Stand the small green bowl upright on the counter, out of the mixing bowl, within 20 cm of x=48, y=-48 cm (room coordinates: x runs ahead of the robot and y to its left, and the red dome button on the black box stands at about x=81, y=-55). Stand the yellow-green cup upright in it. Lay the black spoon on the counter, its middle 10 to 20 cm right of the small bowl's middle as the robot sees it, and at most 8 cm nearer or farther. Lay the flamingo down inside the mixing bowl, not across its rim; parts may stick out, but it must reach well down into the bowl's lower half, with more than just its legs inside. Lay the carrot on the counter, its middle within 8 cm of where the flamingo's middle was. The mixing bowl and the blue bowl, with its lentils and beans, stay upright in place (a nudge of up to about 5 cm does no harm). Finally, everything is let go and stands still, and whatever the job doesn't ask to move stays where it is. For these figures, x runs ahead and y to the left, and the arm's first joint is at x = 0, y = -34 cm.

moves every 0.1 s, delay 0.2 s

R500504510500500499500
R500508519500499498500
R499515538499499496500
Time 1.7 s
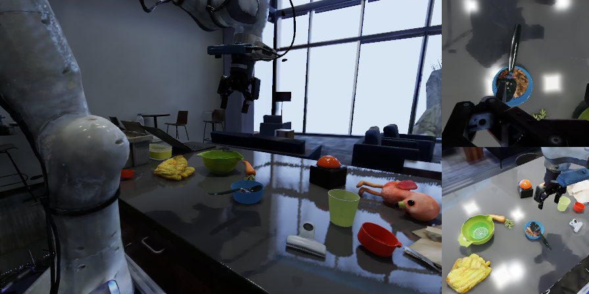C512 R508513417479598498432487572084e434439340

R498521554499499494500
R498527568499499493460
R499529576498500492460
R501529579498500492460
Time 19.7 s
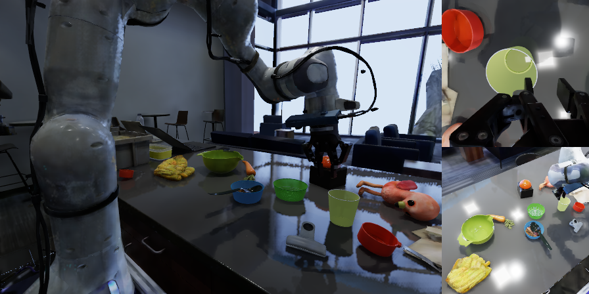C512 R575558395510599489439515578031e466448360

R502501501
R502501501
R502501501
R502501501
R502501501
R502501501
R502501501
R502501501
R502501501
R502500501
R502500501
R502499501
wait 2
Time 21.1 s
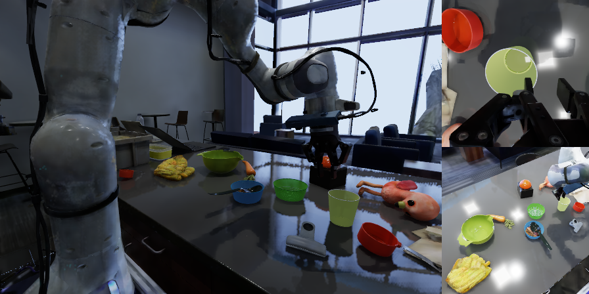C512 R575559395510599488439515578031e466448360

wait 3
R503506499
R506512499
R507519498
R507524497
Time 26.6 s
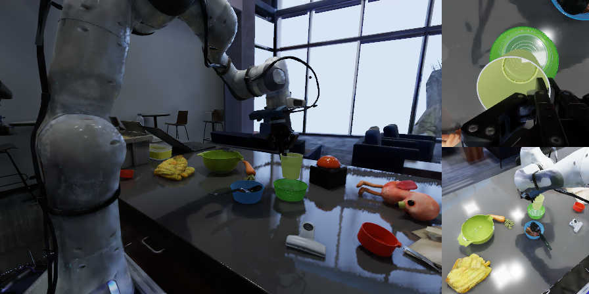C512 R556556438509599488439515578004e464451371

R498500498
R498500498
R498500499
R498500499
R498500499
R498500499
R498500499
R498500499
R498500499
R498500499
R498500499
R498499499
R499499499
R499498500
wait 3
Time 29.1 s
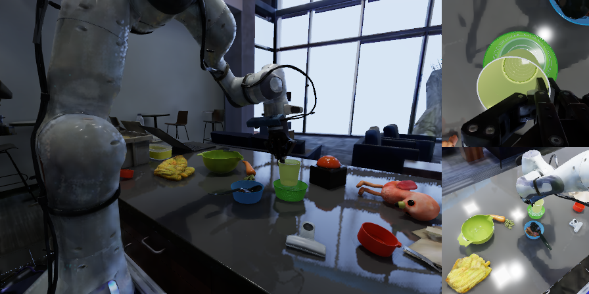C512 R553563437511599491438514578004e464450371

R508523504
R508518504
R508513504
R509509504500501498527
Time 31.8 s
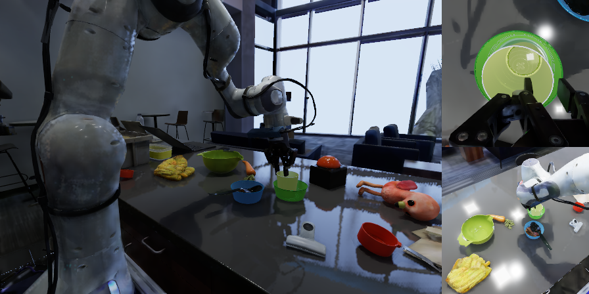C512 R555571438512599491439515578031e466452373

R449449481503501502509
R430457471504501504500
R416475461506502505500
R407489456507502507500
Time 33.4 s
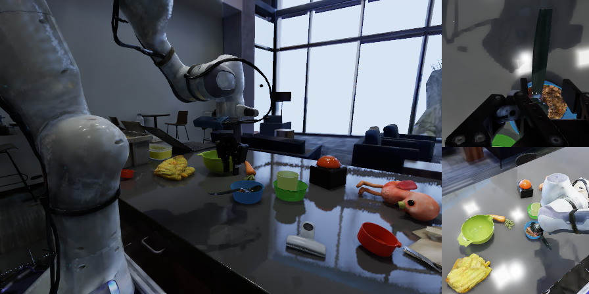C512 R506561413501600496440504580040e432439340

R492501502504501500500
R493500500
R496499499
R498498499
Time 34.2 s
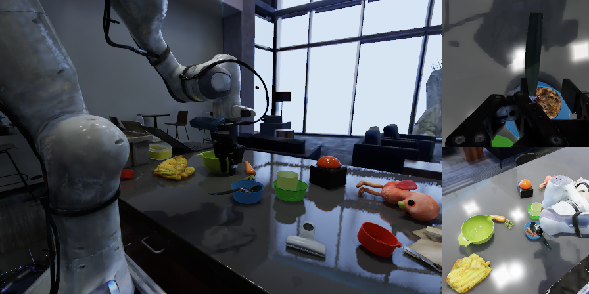C512 R503560414501600501442500582040e429440338

hold
hold
hold
hold
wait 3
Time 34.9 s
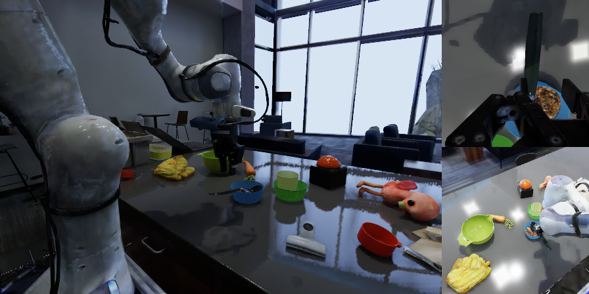C512 R503560414501600501442500581040e429440338

hold
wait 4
R502499501
R502499501
hold
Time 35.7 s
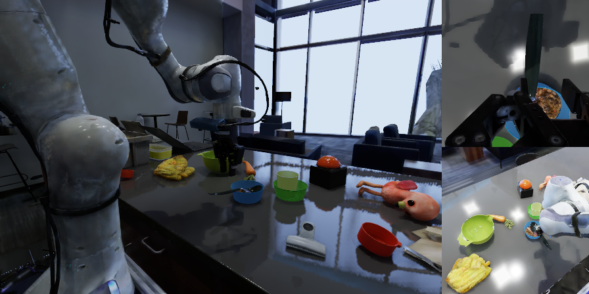C512 R503561414500600500442500581040e430440338

hold
hold
hold
hold
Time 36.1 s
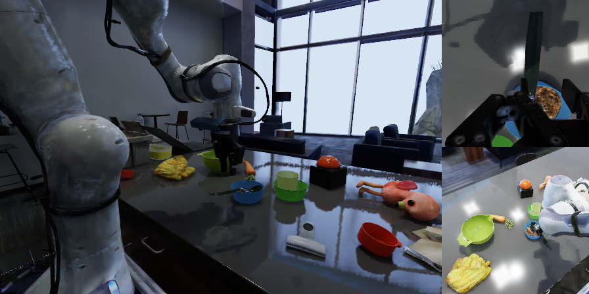C512 R504561414500600500442500581040e430440339

R503505498
R506510496499502500500
R507514496
R507517496
R506520497
R505521497
R503526497
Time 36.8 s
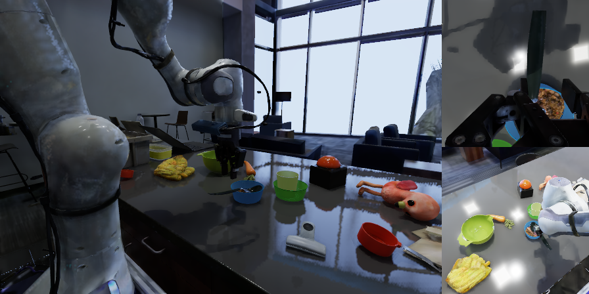C512 R504564414500600500442500582040e432439341

R502529496
R501528495
R500526494
R499522494
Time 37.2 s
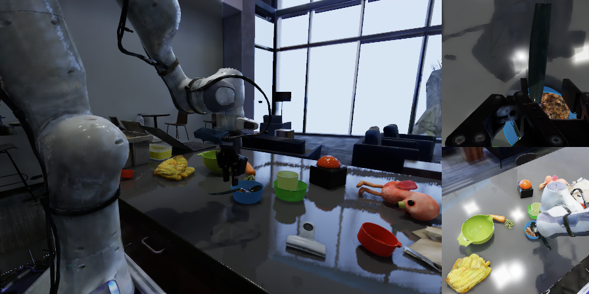C512 R506571415500600499442500582040e436439345

R499519494
R499512494
R499507494
R499503494
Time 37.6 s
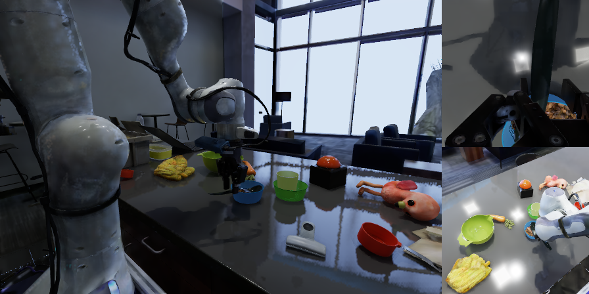C512 R506577414499600499442501582040e440440349

R499501494
R499501494502501499460
R498501494501500499460
R498500495501500499461
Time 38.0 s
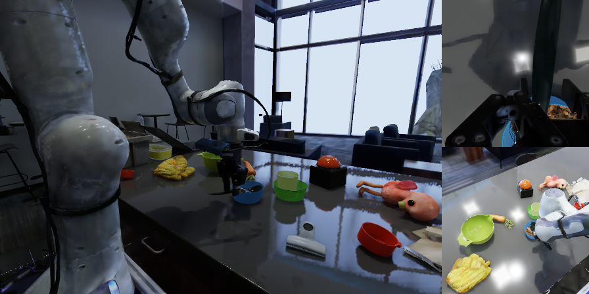C512 R506578414500600499443501582040e441440350

R498498497501500499475
R498497498500500499480
R498497498500500500480
R498497498500499500480
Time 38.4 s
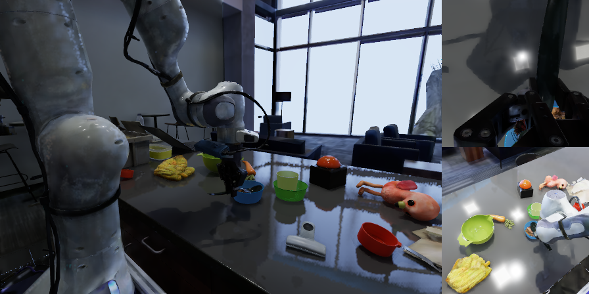C512 R506579414500600500443500582021e440440349

R499498499
hold
hold
hold
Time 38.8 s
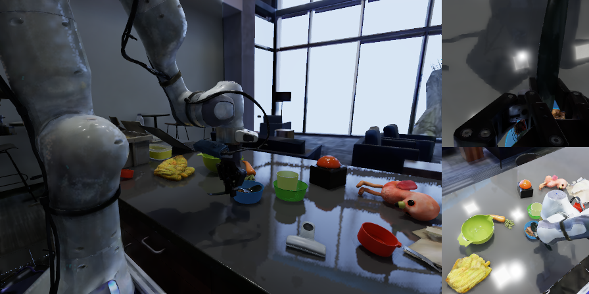C512 R505579413501600500443500582021e440440348

R500489500
R500479500
R500462500
R502448501
R511443501
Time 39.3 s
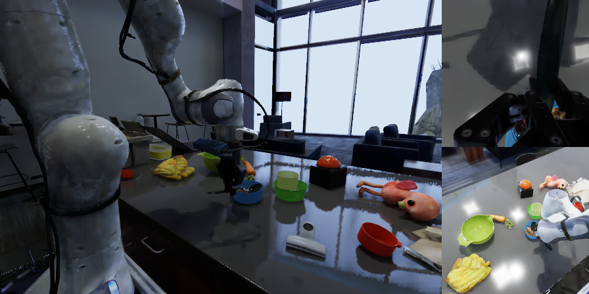C512 R505576413500600500443500582021e438440347

R519443500
R525458499
R528472499
R522487500
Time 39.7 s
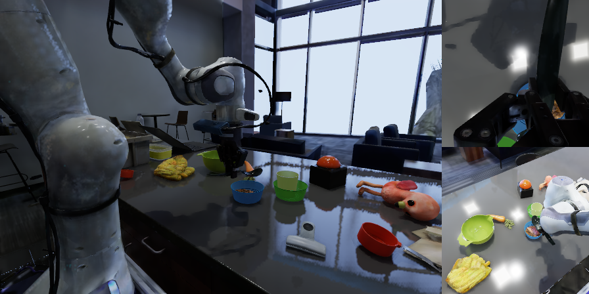C512 R507561413501600501442499582021e431439339

R515497501
R510501502
R508503503497500501490
R508503503497500501490
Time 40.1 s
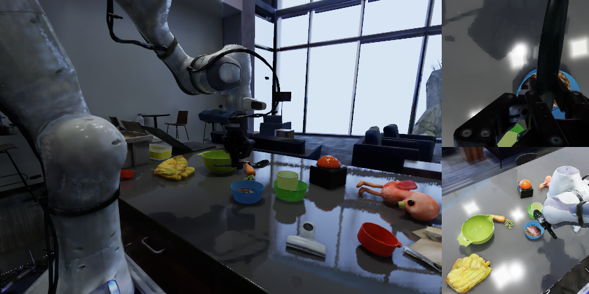C512 R511555412501600503443499582021e430440338

R508503503
R508503503
R507502503
R505502502
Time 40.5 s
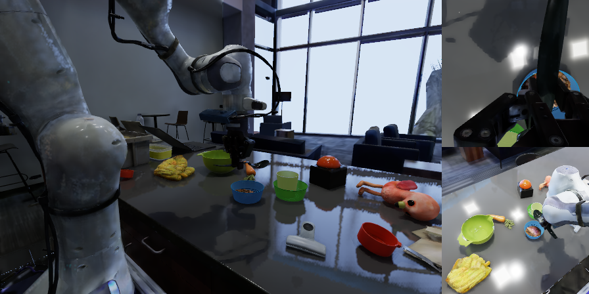C512 R511555412501600502443499582021e430440338

R502501501
hold
R498498499
R497498499
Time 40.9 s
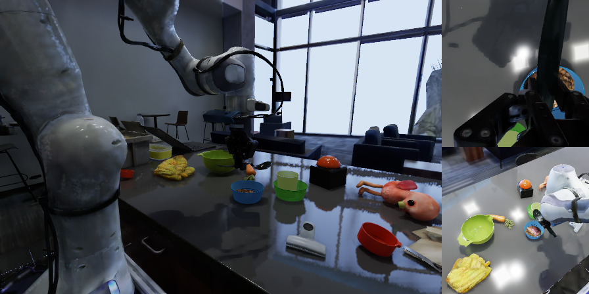C512 R514556413500600500442500582021e433439341

R497498500
R497498500
R497498500
R497498500
R497498500
R498498499
R498498498
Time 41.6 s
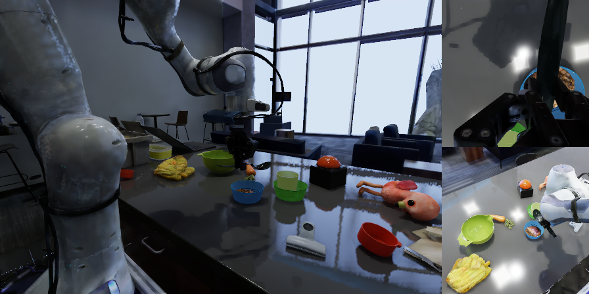C512 R513556413500600500443500582021e433439341

R498499498
R498501498
R498502499
R498502499
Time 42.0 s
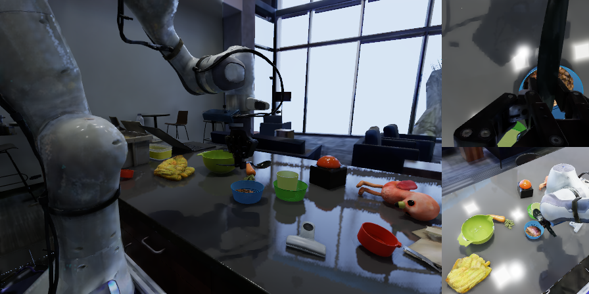C512 R513555413500600500443500582021e433439340

R499502499
hold
hold
hold
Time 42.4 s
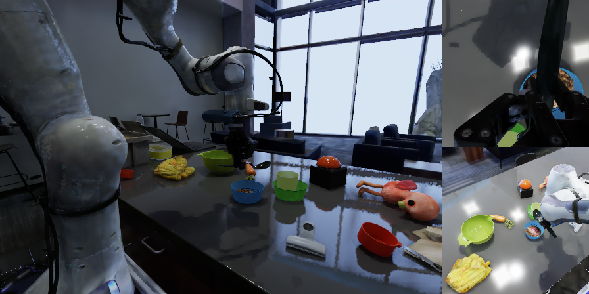C512 R513556412500600500443500582021e432439340

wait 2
R512501499501500498490
R523501498
R542503495502500497490
R558505494503500496490
R576507493503499496490
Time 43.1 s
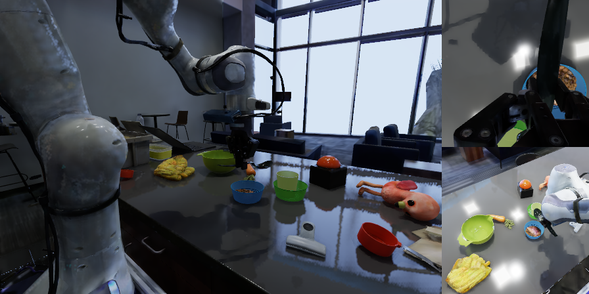C512 R515555411502600501443500582021e433439340

R588510492502498495490
R595512492502498495490
R598514494502498496490
R597515495502498496490
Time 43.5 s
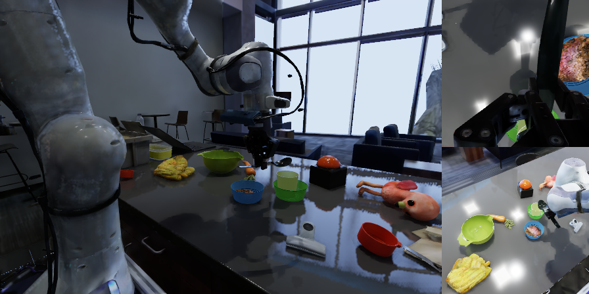C512 R532555408508600506444500583021e438440343

R597516496503498497490
R595524497503498496490
R593532497503498496490
R579551498502498497490
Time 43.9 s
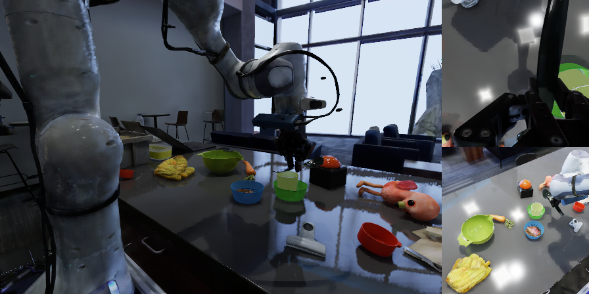C512 R557556404514599508444501583021e451442352

R566566500
R546571502
R532570504
R521556506
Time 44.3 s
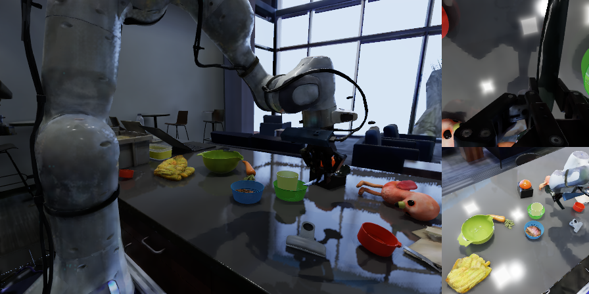C512 R577567401518598510444502583021e465448361

R515543506502498501490
R512532505503498501490
R511526504503498501490
R510520503503498501490
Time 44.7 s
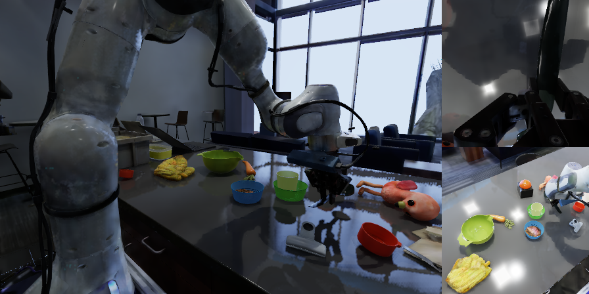C512 R581582402518598509444503583021e475455367

R510517503
R510514503502499501525
R510513503502499501525
R510513503502499501525
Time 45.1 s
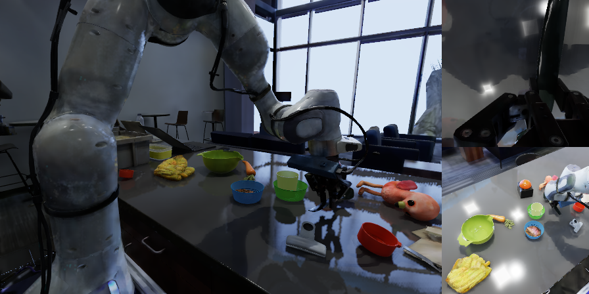C512 R581584402518598509444502583021e476456368

R509513503502499501517
R508513502502499501506
R507510501
R504505501
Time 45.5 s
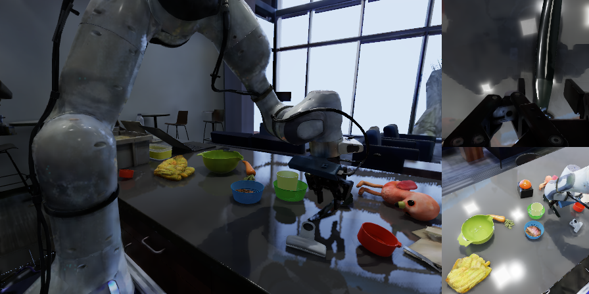C512 R582586402517598511443501582046e478457368

R502500501
R499497502
R498496501
R497497500
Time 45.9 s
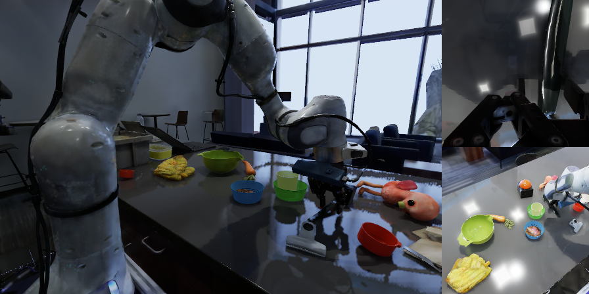C512 R584588403517598511443500582046e480459369

R497497499
R497497499
R497497499
R497497499
R497497499
R496498499
R496499499
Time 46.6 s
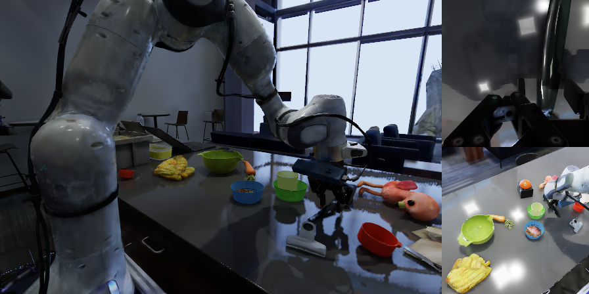C512 R584588403517598512443500582046e480459369

R495501498
R496501498
R496501499
R498500500
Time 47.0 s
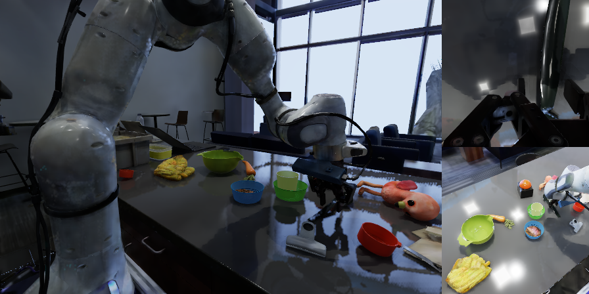C512 R584587403517598512443500582046e480459369

hold
hold
hold
hold
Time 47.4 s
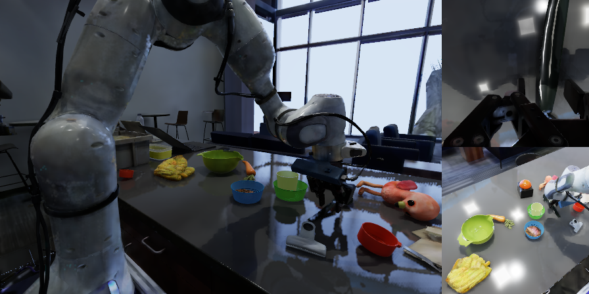C512 R583587403517598512443500582046e479458368

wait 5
R500491498
R500481497
R507464495499499500539
R512451493499498500539
R529447491496490496539
R545448490493481493527
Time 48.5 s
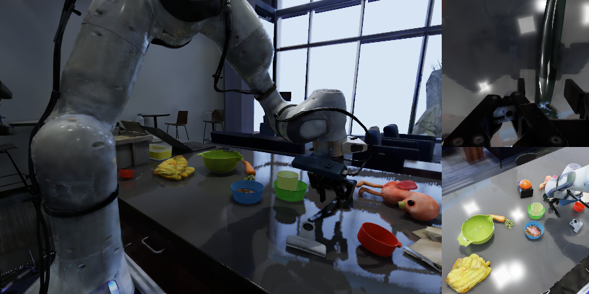C512 R584582403517598512443500582052e478457367

R560459491490475490516
R569470491489473490500
R576479491489472489500
R581485492488472489500
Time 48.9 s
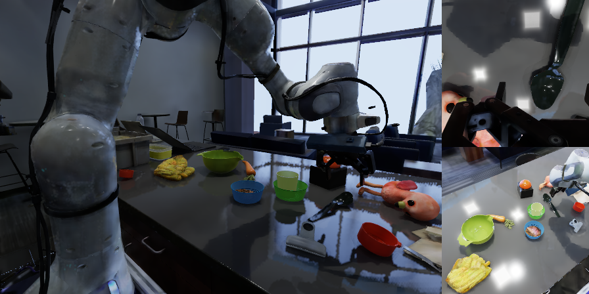C512 R594566401523597512429508570084e476455365

R584489494488471489500
R585491496488471490500
R581497497490477492500
R577502497492482494500
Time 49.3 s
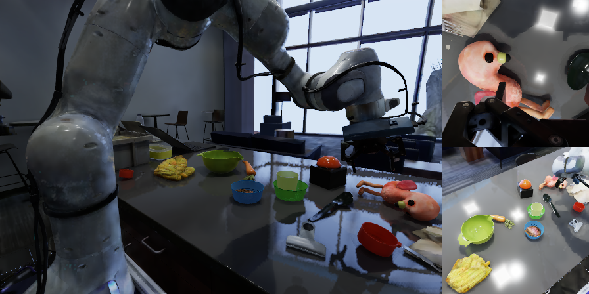C512 R613557398532594511414524545084e483460365

R563511498495489496500
R550518499497494498500
R534517499498498499500
R523513499
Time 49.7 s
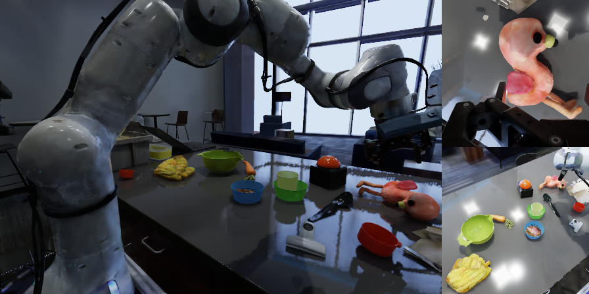C512 R630555398536593511409532528084e493470365

R515508499
R511505498
R510504497
R509505496
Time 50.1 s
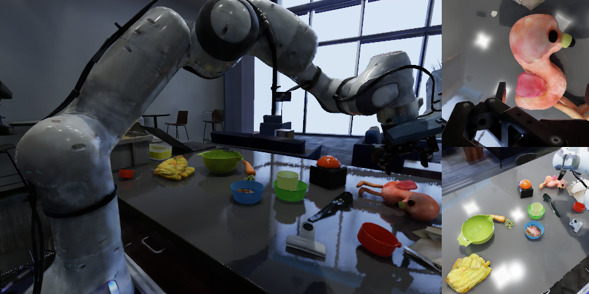C512 R635558399537592511409533526084e497475366

R509504497
R509503498
R506501500
R503499501
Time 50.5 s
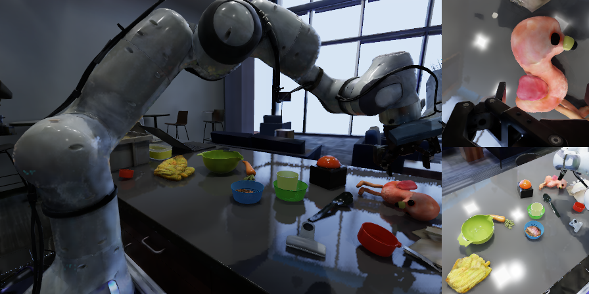C512 R636559398536593510409533525084e498477365

R500498502
R498498502
R498498501
R498499500
